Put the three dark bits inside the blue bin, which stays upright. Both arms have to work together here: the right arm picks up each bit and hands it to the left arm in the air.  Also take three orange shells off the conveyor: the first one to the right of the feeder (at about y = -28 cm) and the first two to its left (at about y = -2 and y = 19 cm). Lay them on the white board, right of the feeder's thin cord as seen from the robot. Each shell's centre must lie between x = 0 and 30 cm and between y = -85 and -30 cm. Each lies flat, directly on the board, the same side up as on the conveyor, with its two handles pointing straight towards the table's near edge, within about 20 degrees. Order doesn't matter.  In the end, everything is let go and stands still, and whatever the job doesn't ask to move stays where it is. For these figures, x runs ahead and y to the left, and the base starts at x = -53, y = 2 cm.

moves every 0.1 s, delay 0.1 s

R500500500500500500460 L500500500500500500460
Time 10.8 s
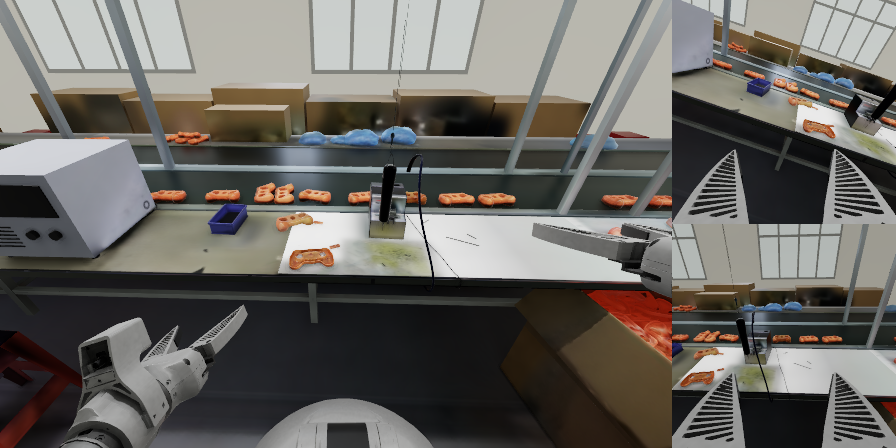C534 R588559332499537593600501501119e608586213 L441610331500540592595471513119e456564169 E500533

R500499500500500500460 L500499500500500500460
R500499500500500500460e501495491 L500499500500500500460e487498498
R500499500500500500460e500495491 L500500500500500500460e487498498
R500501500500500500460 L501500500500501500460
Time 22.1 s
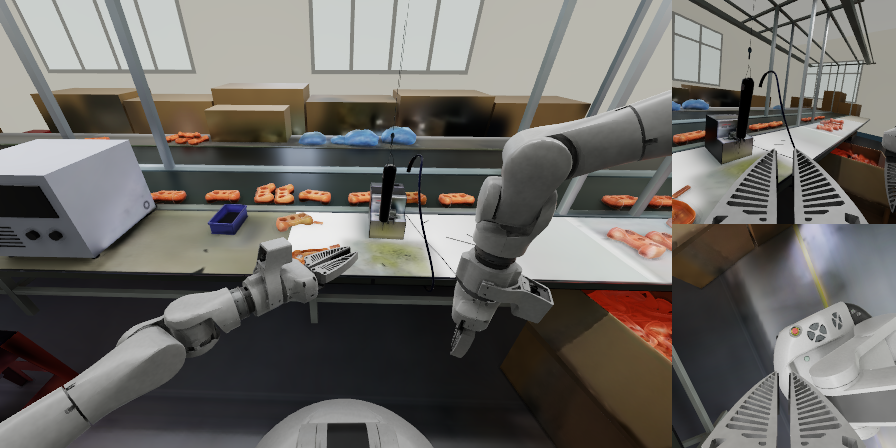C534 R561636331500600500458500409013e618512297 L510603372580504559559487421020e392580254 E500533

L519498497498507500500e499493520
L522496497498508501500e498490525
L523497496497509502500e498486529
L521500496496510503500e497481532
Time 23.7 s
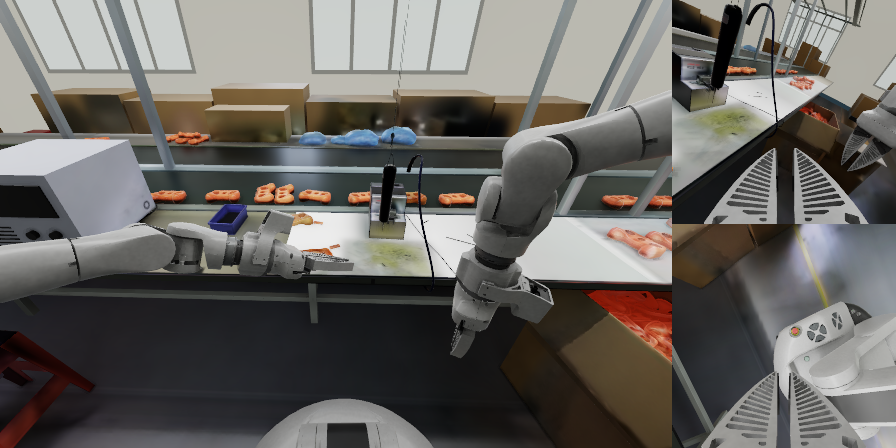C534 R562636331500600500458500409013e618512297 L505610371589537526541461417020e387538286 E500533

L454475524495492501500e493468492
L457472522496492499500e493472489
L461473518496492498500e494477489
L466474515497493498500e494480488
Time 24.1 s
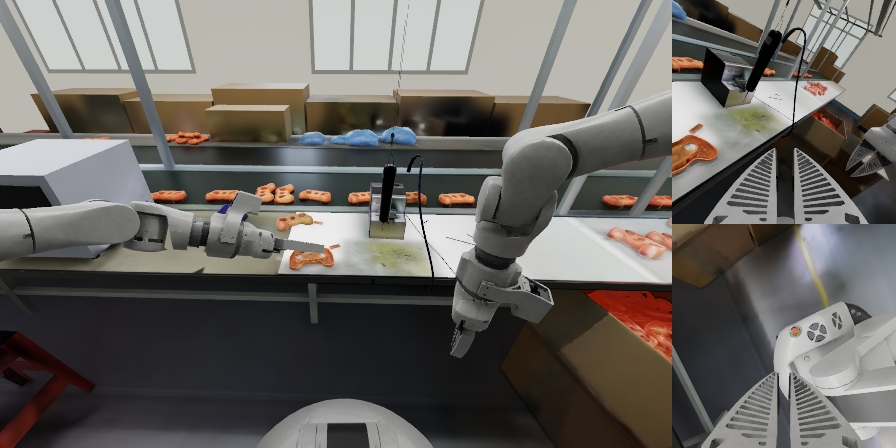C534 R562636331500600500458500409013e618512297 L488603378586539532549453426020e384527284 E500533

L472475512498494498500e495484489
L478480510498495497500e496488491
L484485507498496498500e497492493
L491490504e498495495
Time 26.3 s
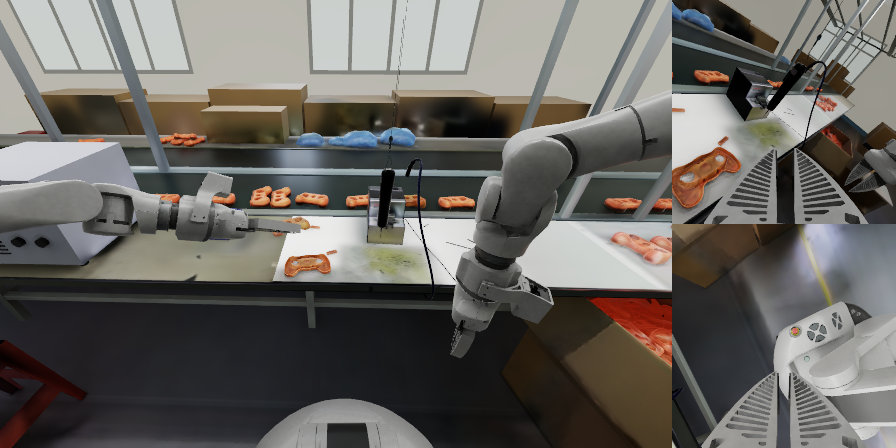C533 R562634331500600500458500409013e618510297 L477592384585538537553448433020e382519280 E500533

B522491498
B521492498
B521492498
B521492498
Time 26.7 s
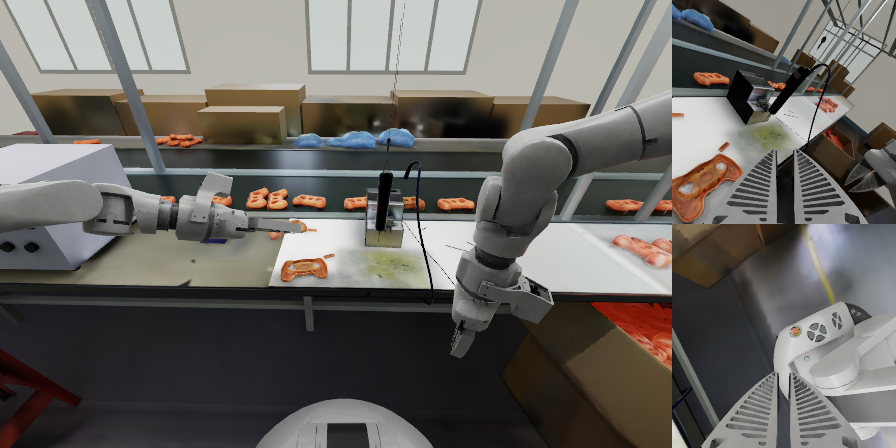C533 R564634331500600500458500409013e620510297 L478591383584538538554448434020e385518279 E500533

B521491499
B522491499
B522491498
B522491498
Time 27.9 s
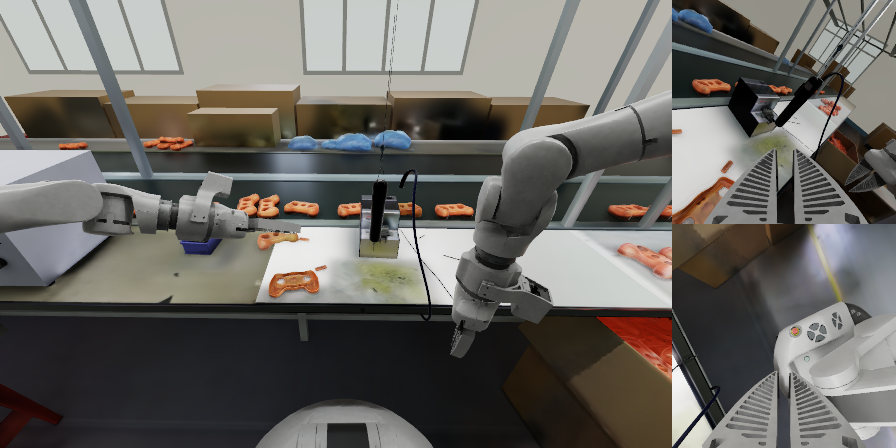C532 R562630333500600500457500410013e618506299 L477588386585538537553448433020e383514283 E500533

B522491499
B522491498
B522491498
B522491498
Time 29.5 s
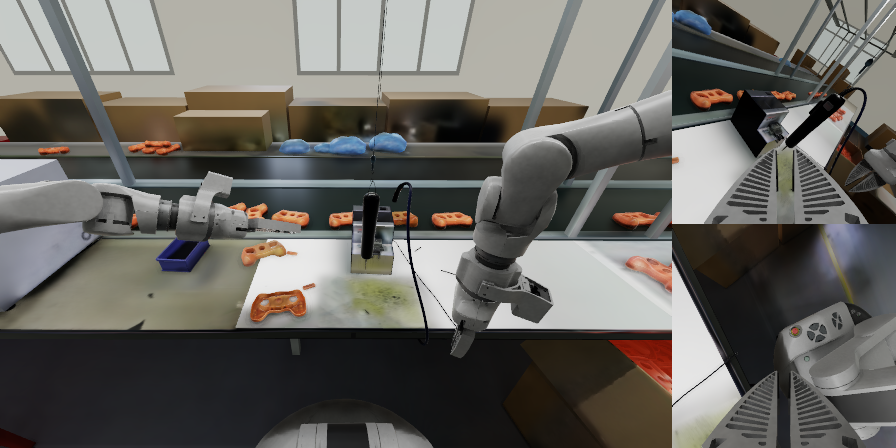C533 R562633333500600500458500409013e618510299 L476591385584538538553448433020e383518281 E500533

B522492498
B522492498
B521491498
B521491498
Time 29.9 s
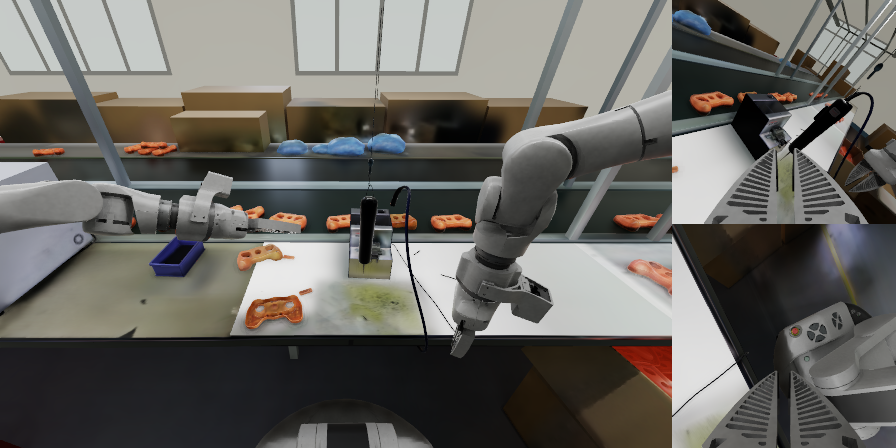C532 R562633335500600500458500409013e618509301 L476591387584538538553448433020e382517283 E500533

B521491499
B522491499
B522491498
B522491498
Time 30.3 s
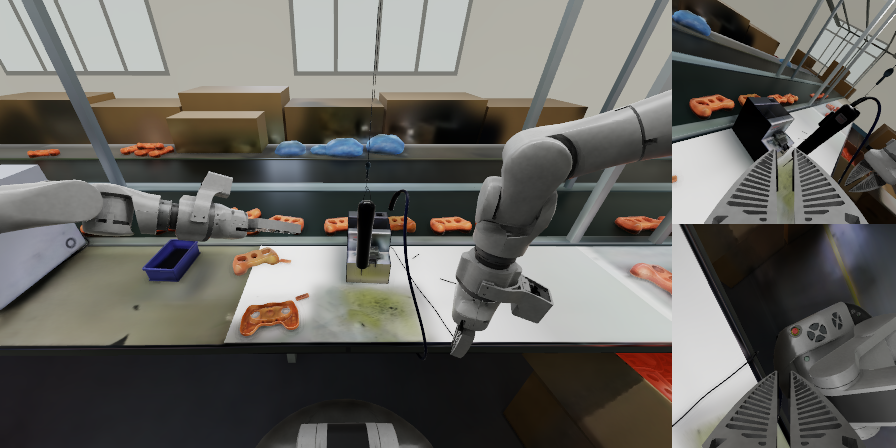C532 R557634332500600500458500409013e613510298 L472592384584538538553448433020e378518281 E500533

B522492498
B522492498
B522492498
B521491498
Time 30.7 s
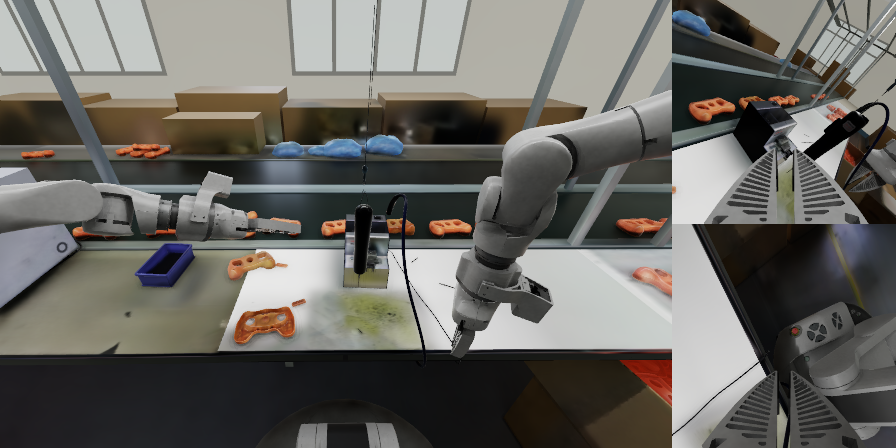C533 R564632333500600500458500409013e620508299 L479590385584538538553448433020e385516281 E500533

B521491498
B521491498
B522491499
B522492499
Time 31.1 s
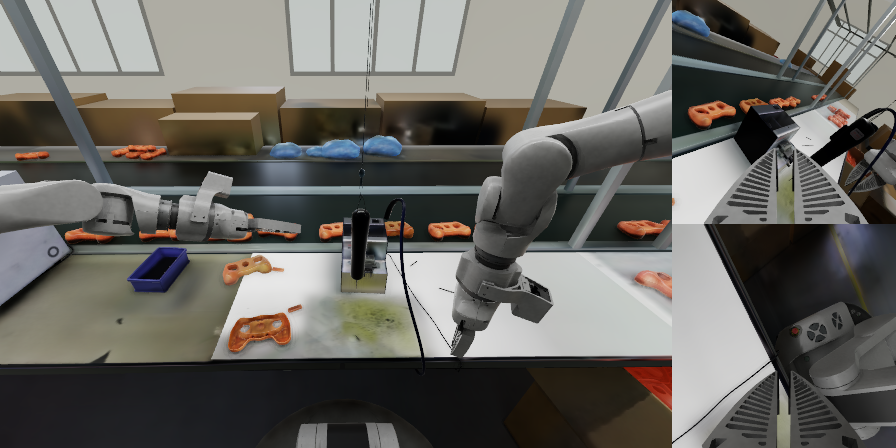C533 R563633334500600500459500409013e619509300 L477591386584538538554448434020e384517281 E500533

B522492498
B522492498
B522491498
B522491498
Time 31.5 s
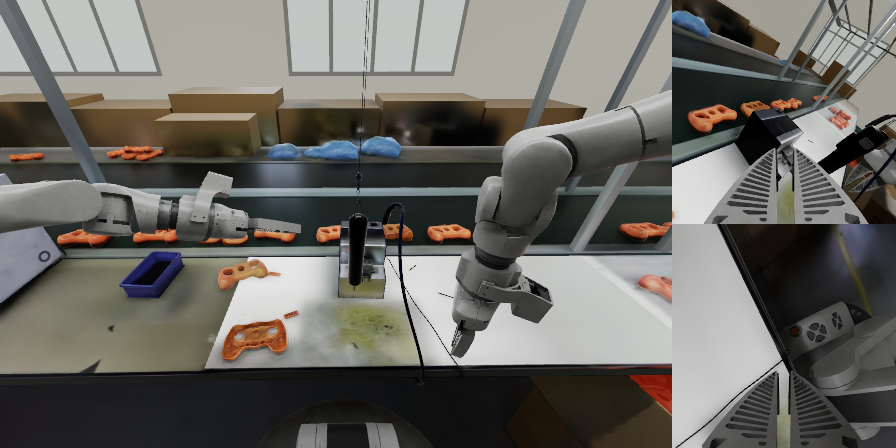C532 R564629335500600500460500409013e621505302 L478587386584538539554448434020e386513280 E500533

B522491498
B521491498
B521491499
B521491499
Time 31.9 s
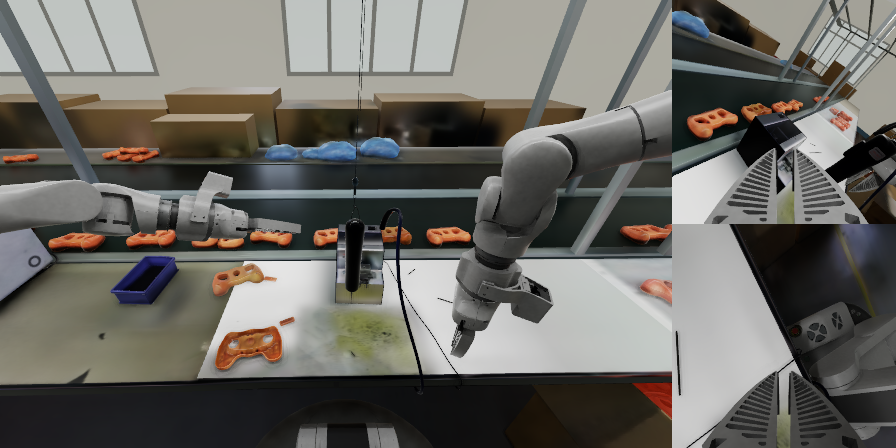C533 R563633332500600500458500409013e619509298 L477591384584538538554448434020e384517280 E500533

B521492498
B522492498
B522492498
B522491498
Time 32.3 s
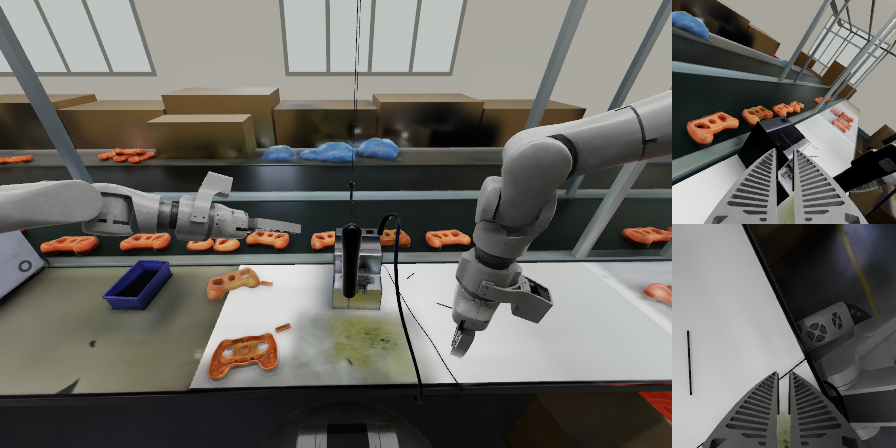C534 R562634332500600500457500410013e618511297 L477592385585538537553448433020e382519282 E500533

B522491498
B522491498
B522491498
B522491498
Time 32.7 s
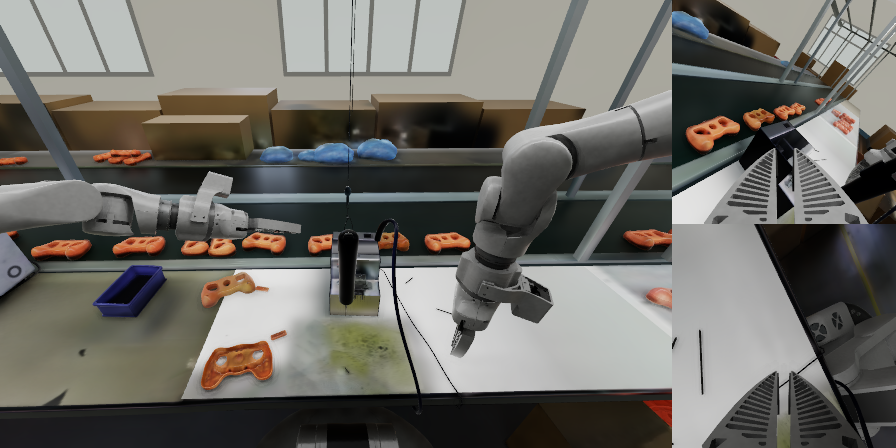C533 R564634334500600500458500409013e620510300 L478592386584538538554448434020e385518282 E500533

B522492499
B522492499
B522492498
B521491498
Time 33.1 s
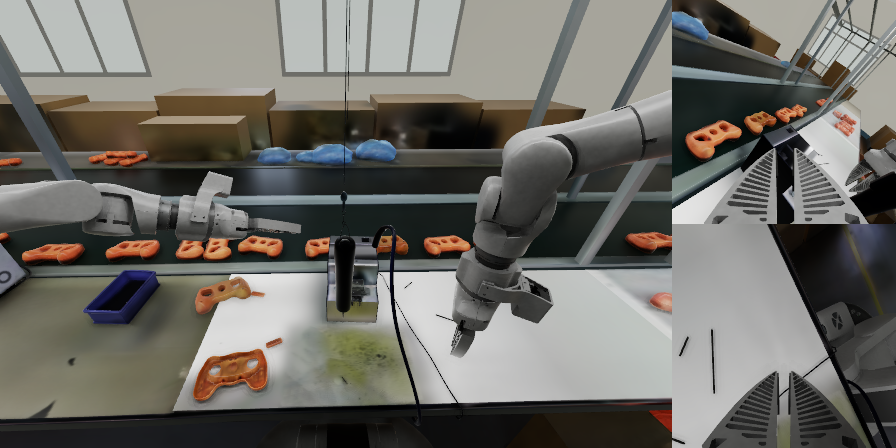C533 R562634333500600500457500409013e618510298 L477591386585538537553448433020e383518282 E500533

B521491498
B521491498
B522491498
B522492498
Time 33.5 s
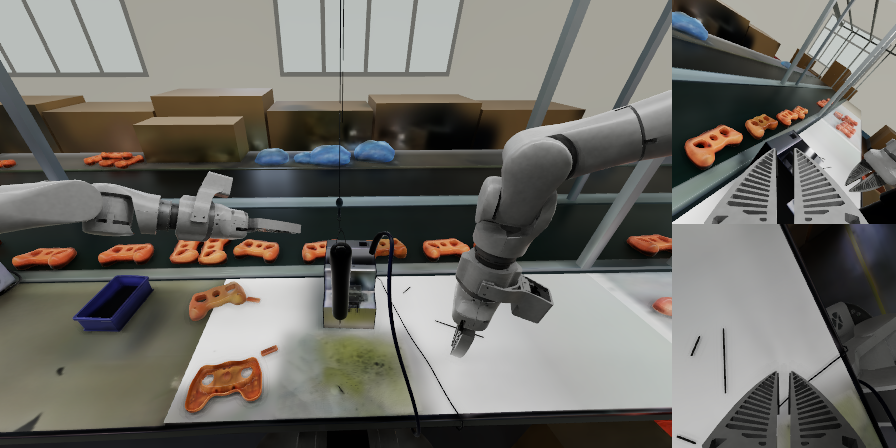C532 R563630336500600500458500409013e619506301 L477588388584538538553448433020e383514284 E500533

B522492498
B522492498
B522491498
B522491498
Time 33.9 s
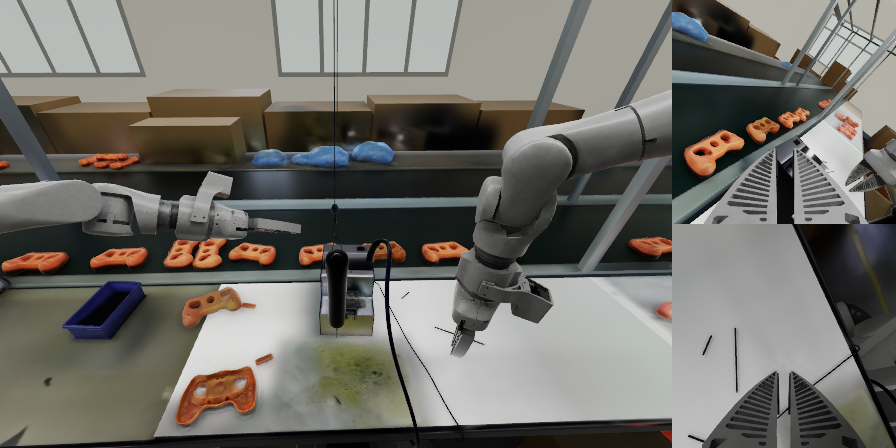C533 R562634332500600500458500409013e618510297 L477592384584538538553448433020e383518280 E500533

B522491499
B522491499
B521491499
B521492498
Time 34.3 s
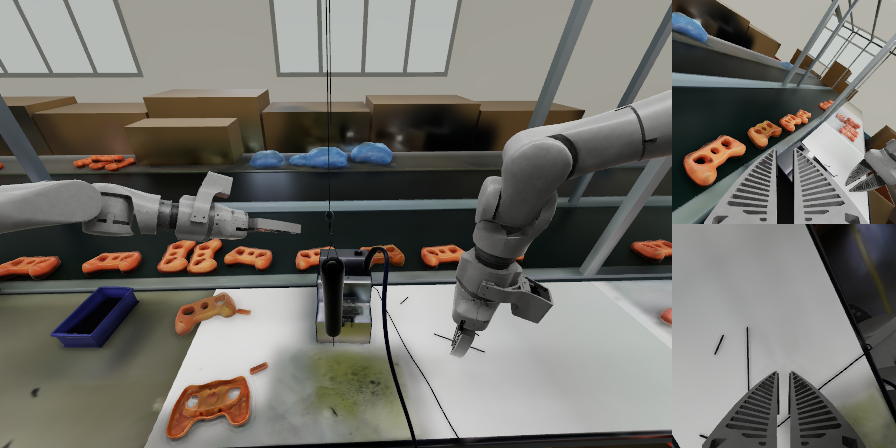C532 R568631334500600500458500409013e624508300 L483589386584538538554448434020e389516282 E500533

B521492498
B522492498
B522492498
B522491498
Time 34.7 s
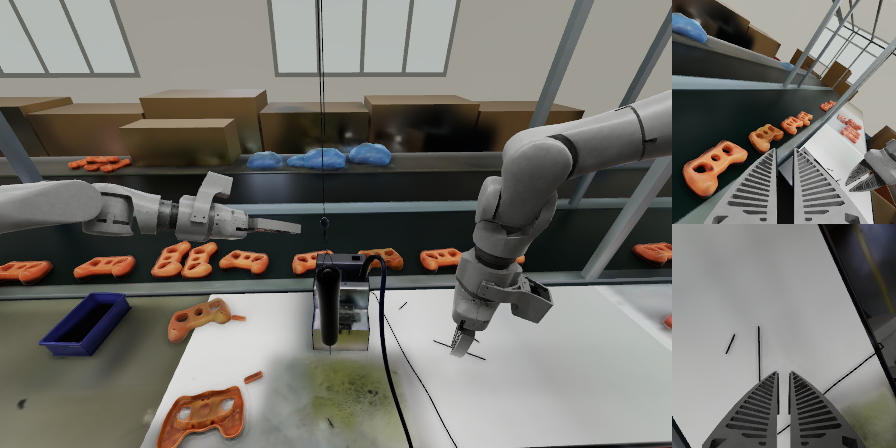C533 R560633327500600500457500410013e616509292 L476590380585538537553448433020e381517278 E500533

B522491498
B522491498
B522491498
B522491499
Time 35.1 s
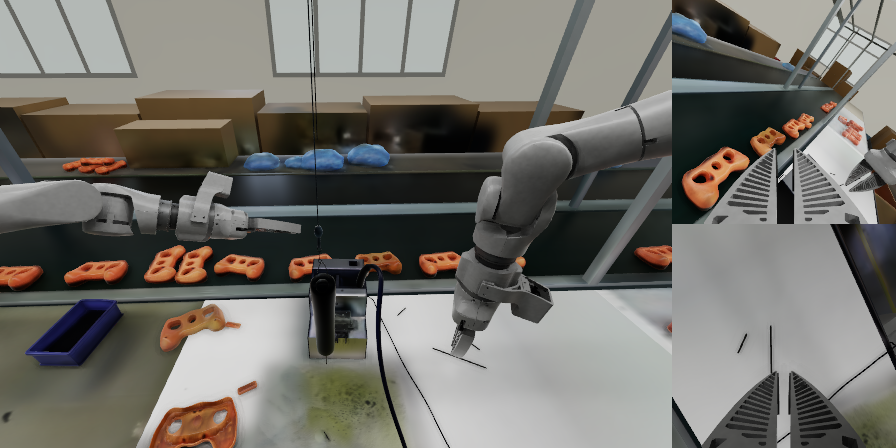C532 R562633333500600500458500409013e618509299 L476591385584538538554448434020e383517281 E500533

B522491499
B521492498
B517493498
B512495499
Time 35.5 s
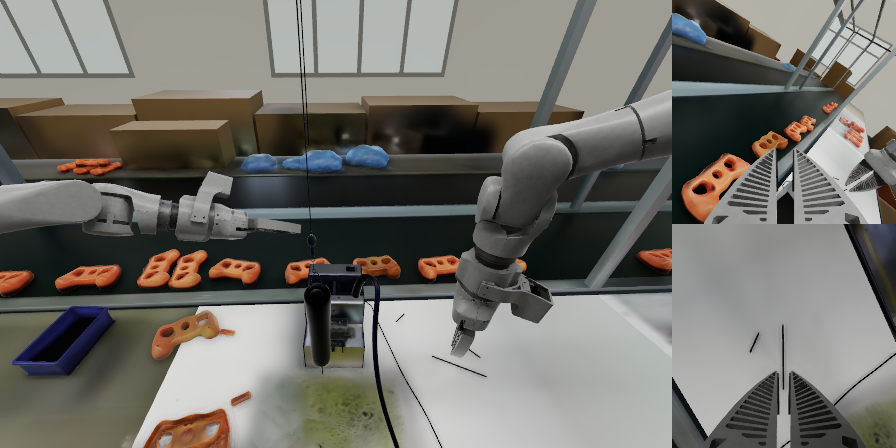C533 R561632332500600500459500409013e617508298 L475589384584538539554448434020e382516279 E500533

B507496500
B504497500
hold
hold
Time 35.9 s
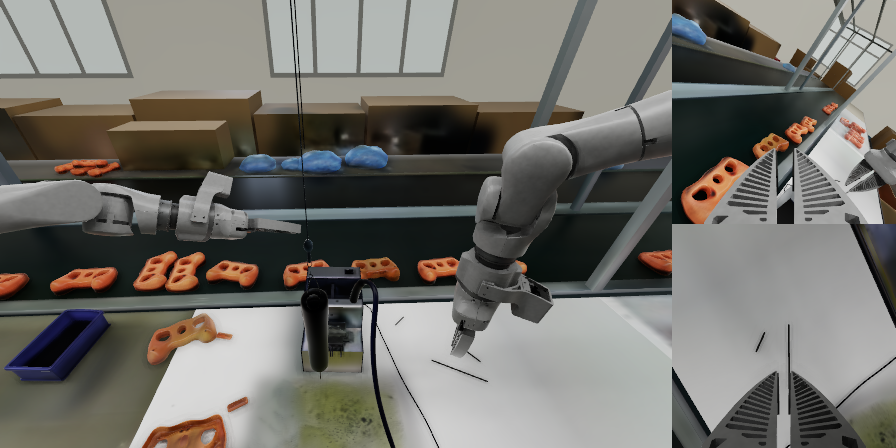C533 R564634332500600500457500409013e620510297 L479592384585538537553448433020e385518281 E500533

hold
R499509498e499502502
R497527492e497507505
R495532488e496508507
R495519491e498505504
R496506496
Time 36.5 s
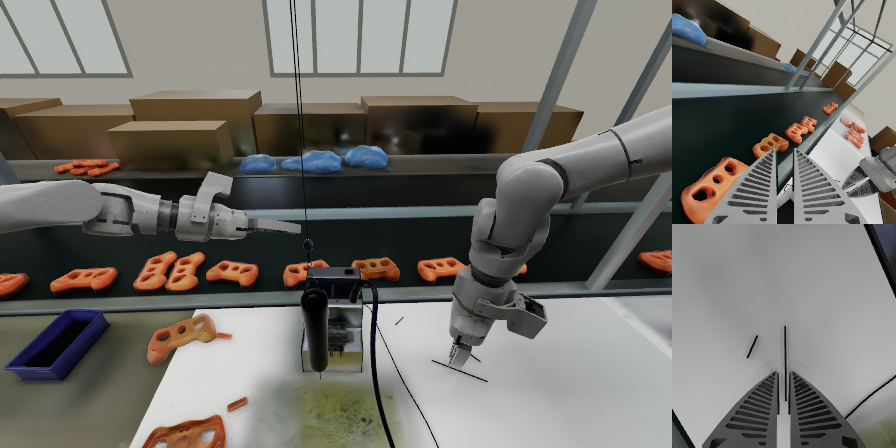C533 R564642330501600500458500409013e619512298 L479592384585538537553448433020e385518281 E500533

R498502498
R498501499
R498501499
R498501499
hold
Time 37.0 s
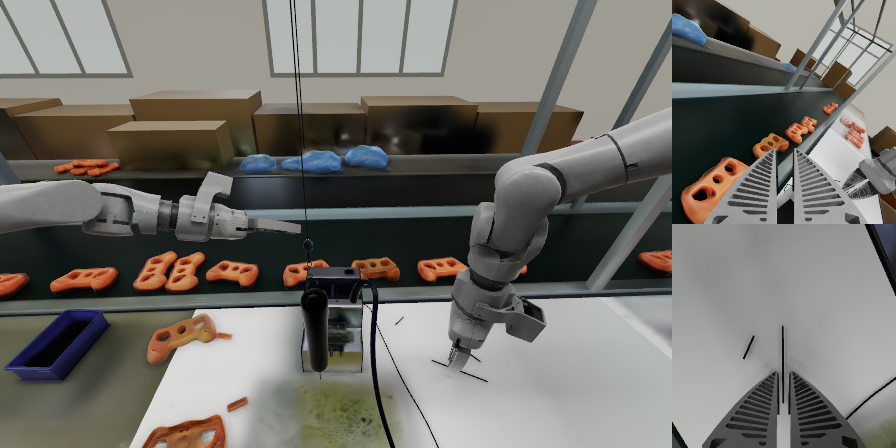C533 R564643329501600500458500409013e619512299 L479592384585538537553448433020e385518281 E500533

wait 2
R499501500
R499502500
R500502500
R500502501
R500503501
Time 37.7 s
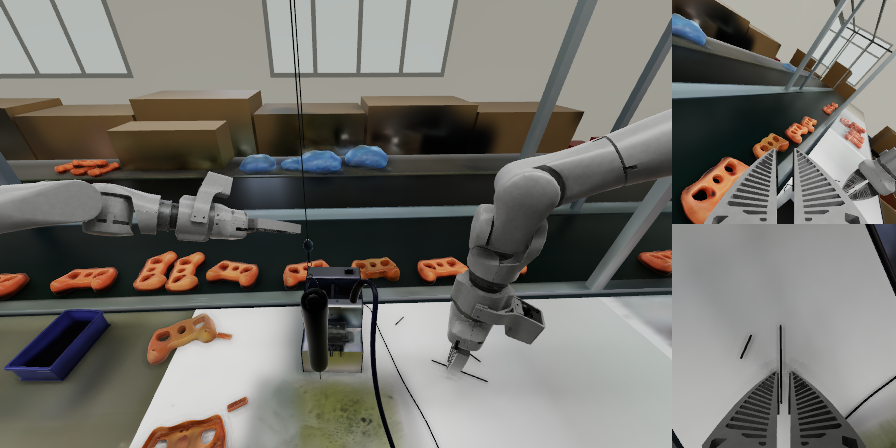C533 R563643328500600499458500409013e619513299 L479592384585538537553448433020e385518281 E500533

R500503501
R501503501
R501503502
R501503502
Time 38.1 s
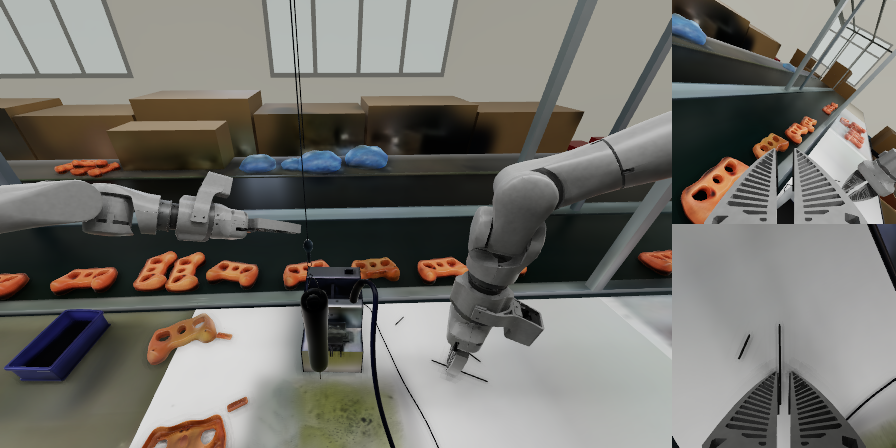C533 R563644328500600499457499410013e619513299 L479592384585538537553448433020e385518281 E500533

R501503502
R501502502
R502501502
R502501502
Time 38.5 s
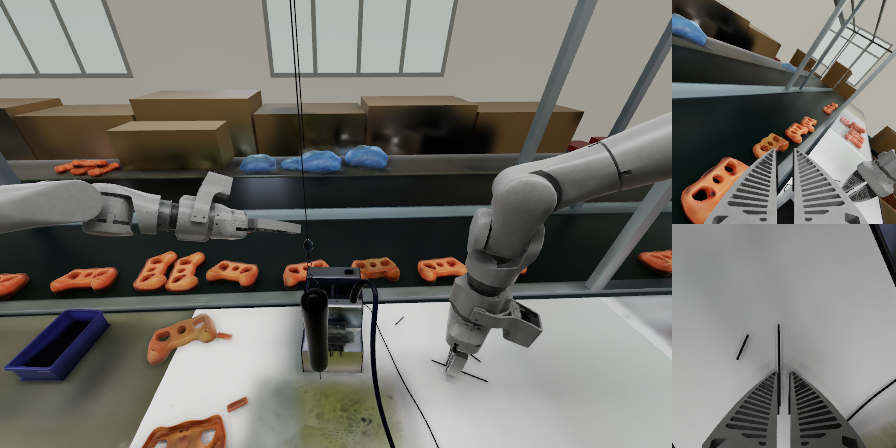C533 R563645328500600499457499410013e619514299 L479592384585538537553448433020e385518281 E500533

R502501502
R502501502
R501500502
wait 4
R500495500
R500490500
R500491499
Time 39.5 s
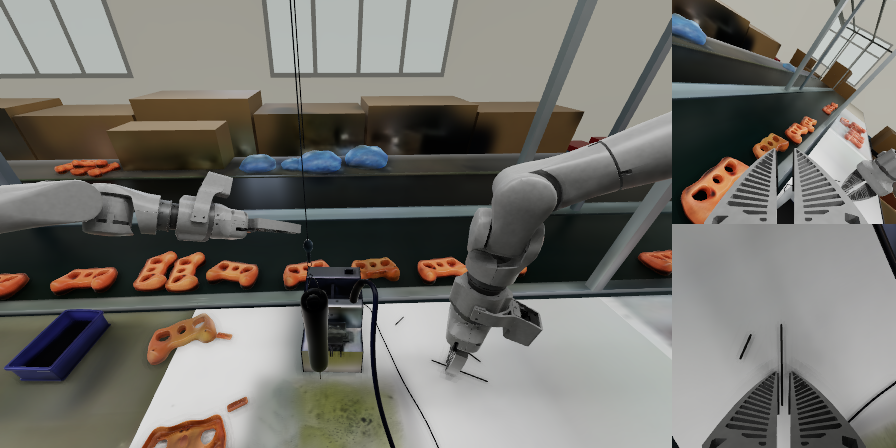C533 R563644329500600500458500409013e619513299 L479592384585538537553448433020e385518281 E500533

R500495498
R500498497
R500498497
R500498498
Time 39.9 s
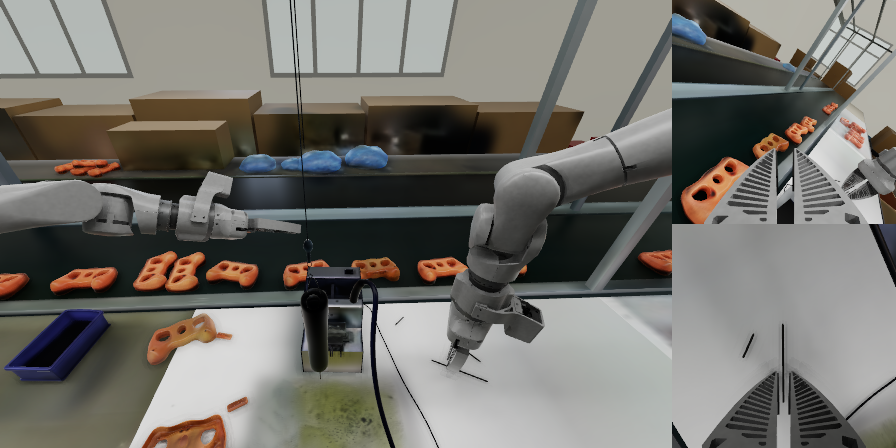C533 R563643329500600500458500409013e619512299 L479592384585538537553448433020e385518281 E500533

R500498498
R499499498
hold
hold
hold
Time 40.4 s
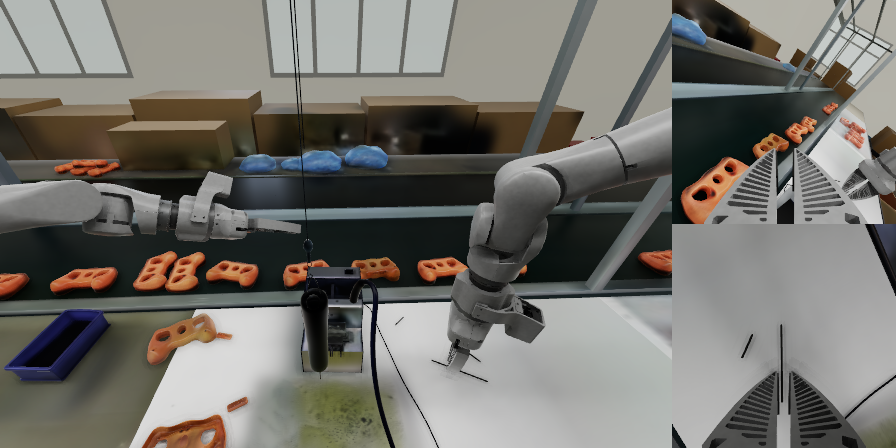C533 R563643329500600500457500409013e619512299 L479592384585538537553448433020e385518281 E500533

hold
R500501500
R500502500
R500503500
R500504500
R500504501
R500504502
R500504502
R499504503
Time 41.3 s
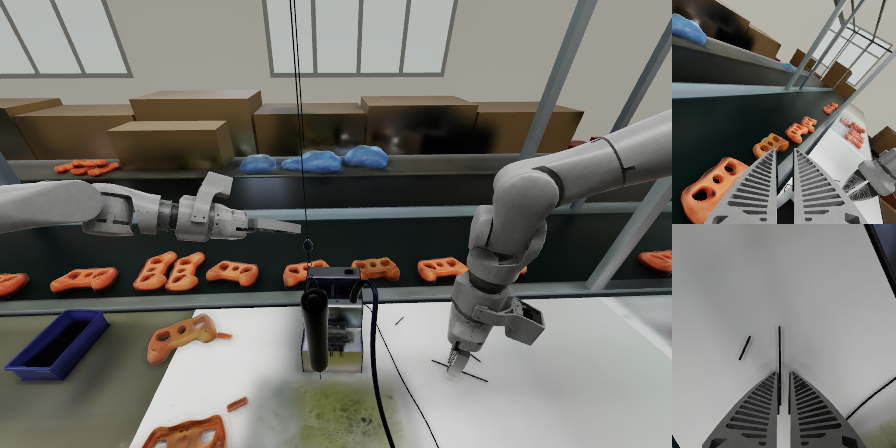C533 R564644328500600499457499410013e619513299 L479592384585538537553448433020e385518281 E500533

R500504503
R500505503
R500504503
R500503503
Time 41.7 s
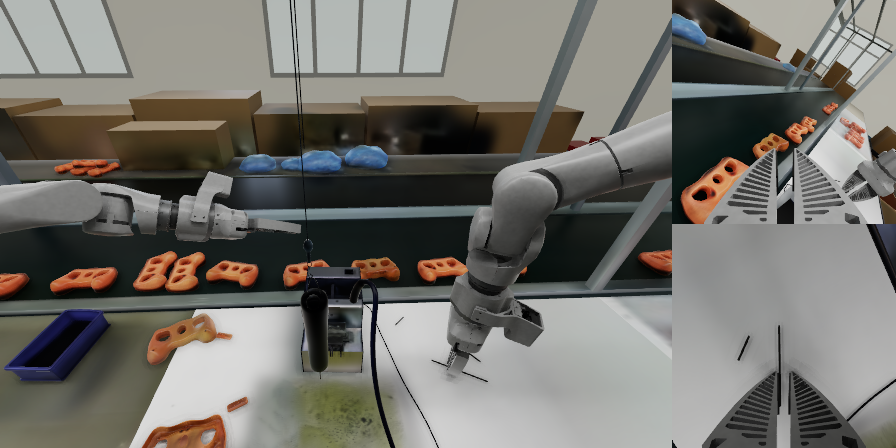C533 R563645328500600499457499410013e619513299 L479592384585538537553448433020e385518281 E500533

R500502503
R500502503
R500502503
R500502503
R500502501
hold
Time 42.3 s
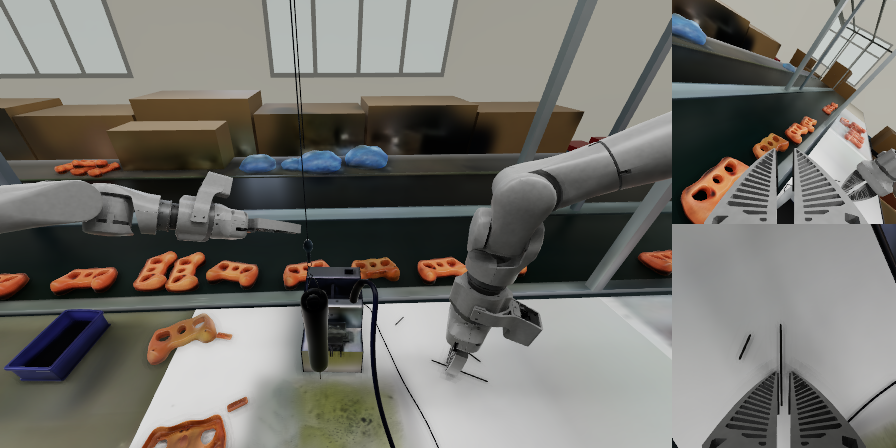C533 R563645329500600500457500409013e619514299 L479592384585538537553448433020e385518281 E500533

hold
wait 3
R501501501
R500501500
R500501499
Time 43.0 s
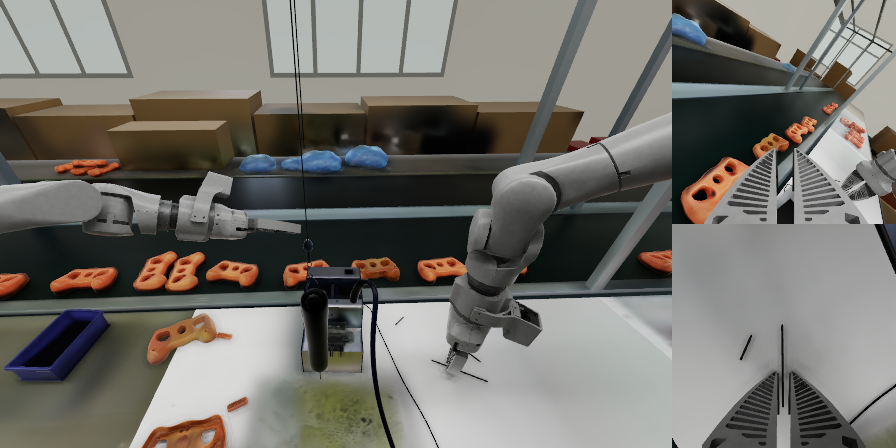C533 R564645329500600500458500409013e619514300 L479592384585538537553448433020e385518281 E500533

R499501499500500500495
R499502499500500500495
R500502499500500500495
R500499499500500500495
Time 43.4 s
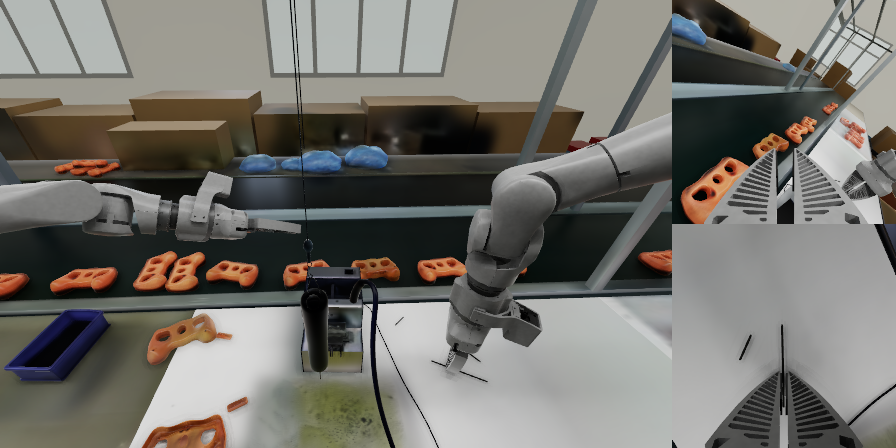C533 R563646329500600500458500409004e619514300 L479592384585538537553448433020e385518281 E500533

R500494499
R500490500
R503487503
R504486505
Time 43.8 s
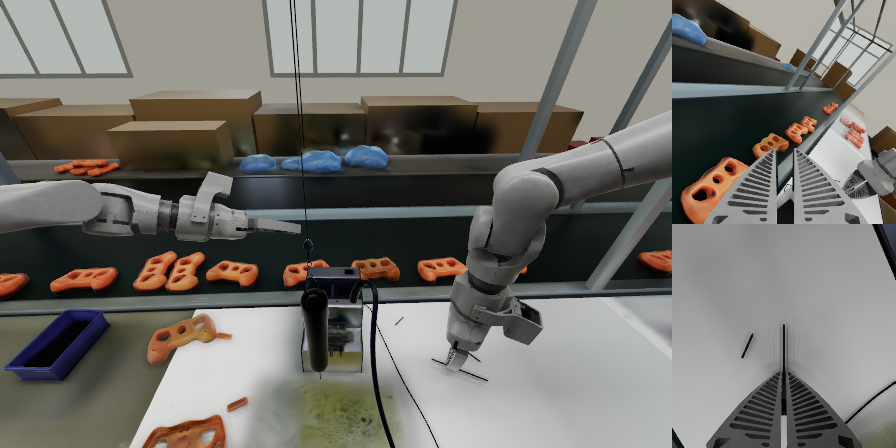C533 R563644329500600500458500409002e619513299 L479592384585538537553448433020e385518281 E500533

R504490507500500500507
R502494505
R501497502
R501498501
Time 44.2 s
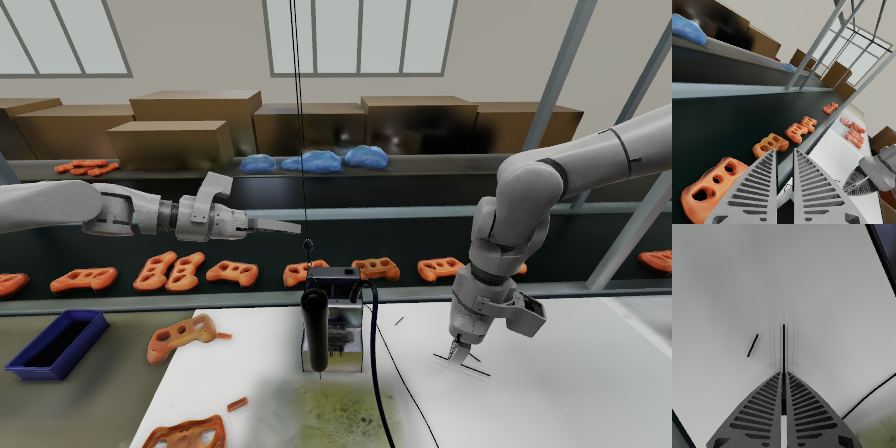C533 R564641330500600500458500409002e619511298 L479592384585538537553448433020e385518281 E500533

R501498501
R501498501
R501498501
hold
R499499501e500499500
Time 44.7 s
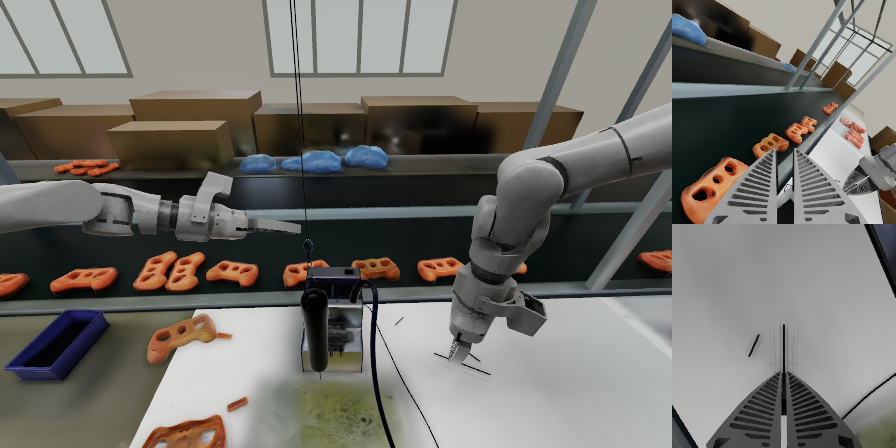C533 R564641330500600500458500409002e619511298 L479592384585538537553448433020e385518281 E500533

R495497501501502502500e501498499
R489494501501505504500e502496497
R482490503501508506500e502494496
R477487506502511507500e502492495
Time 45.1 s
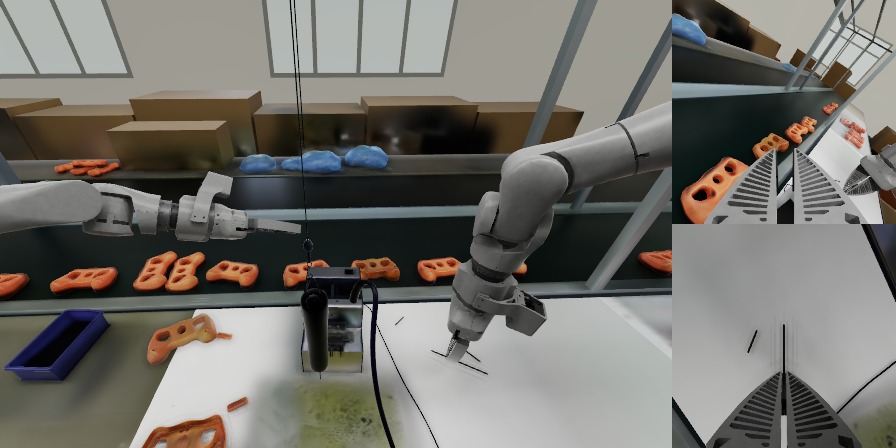C533 R562639331497600500454499411002e620510297 L479592384585538537553448433020e385518281 E500533

R475483510503513508500e504491493
R473478514503515509500e505490491
R471475516503518510500e505489489
R473471521503521511500e505488488
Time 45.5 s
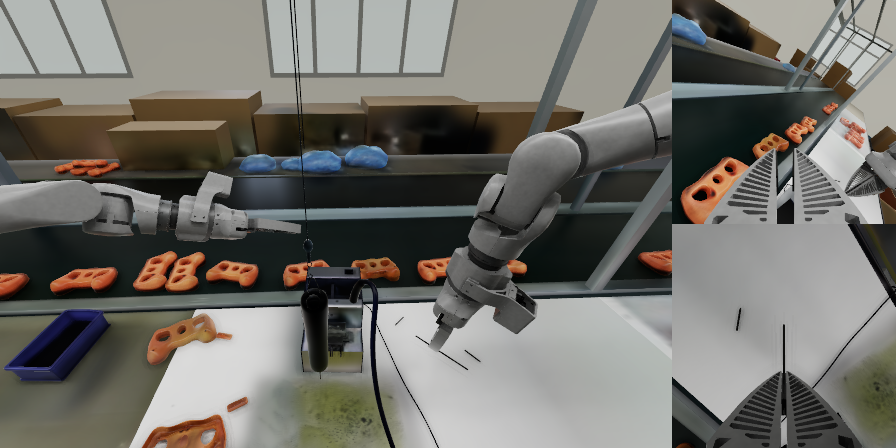C533 R553633333488599504440496420002e621507295 L479592384585538537553448433020e385518281 E500533

R475468525504522510500e506487487
R478465528504524510500e506488486
R483464527503525510500e506488485
R488463527502526509500e506489485
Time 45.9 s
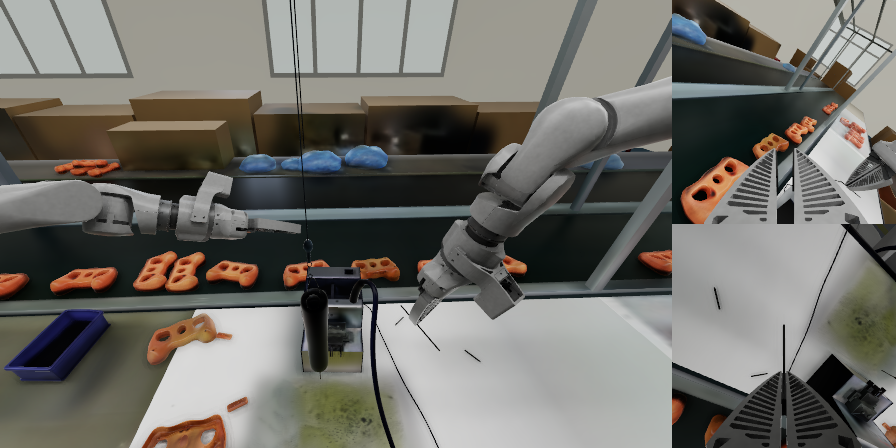C533 R542619342475596514417487445002e623502289 L479592384585538537553448433020e385518281 E500533

R492463526501526508500e505490486
R497465523499526507500e505491486
R502467520498526507500e504491486
R506470516497525506500e505492486
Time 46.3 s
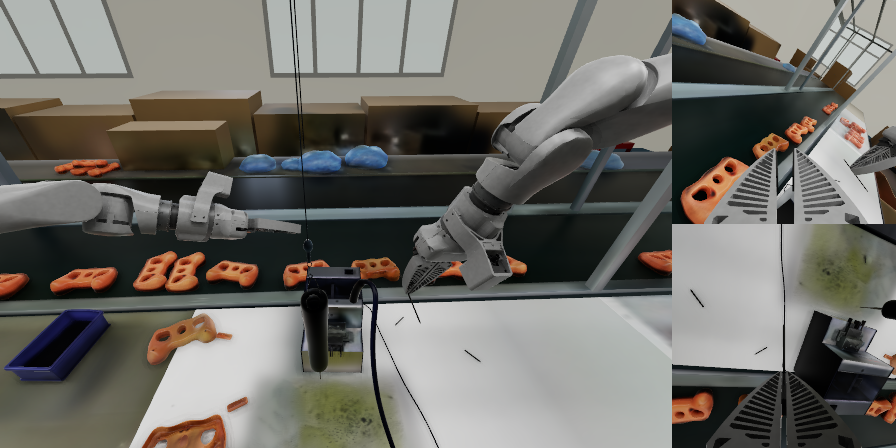C533 R539605350472593522405476479002e625498284 L479592384585538537553448433020e385518281 E500533

R507473512497523505500e504494487
R507477507496521504500e504495488
R507481503495518504500e503496490
R507485501495515504500e503497491
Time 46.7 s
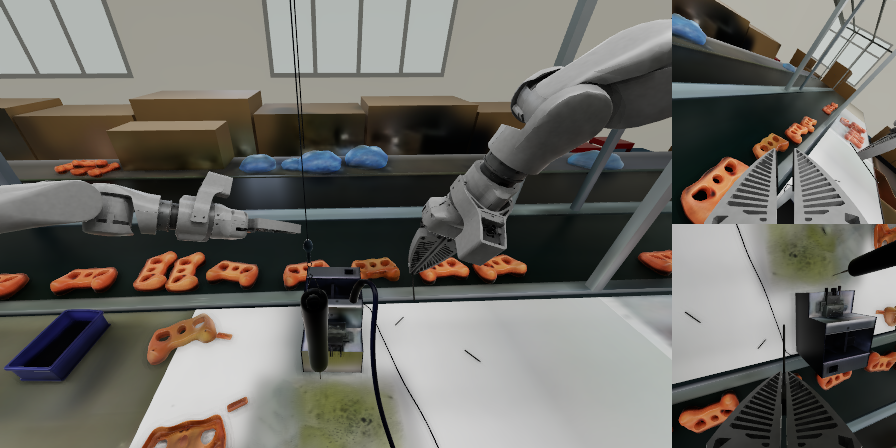C533 R541596353472593525405470507002e627496279 L479592384585538537553448433020e385518281 E500533

R506488500496513503500e502497492
R505491500497510502500e502498494
R503495499498506501500e501499497
R502499499499503500500e500500499
